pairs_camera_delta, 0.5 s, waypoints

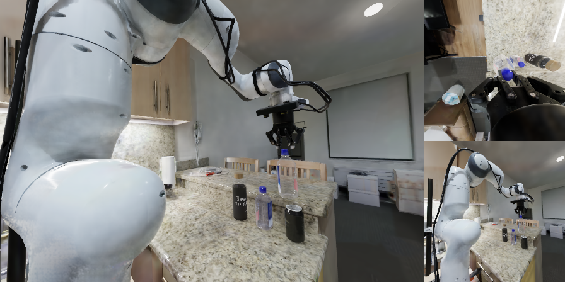R 286 45 548, 6 100 -3, -70 6 71, 31. Camera 387, -4 -100 2

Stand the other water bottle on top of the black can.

position x=+31 y=+36 z=+15 rotation rx=-0.1 ry=-1.3 rz=+1.4 grip=-31
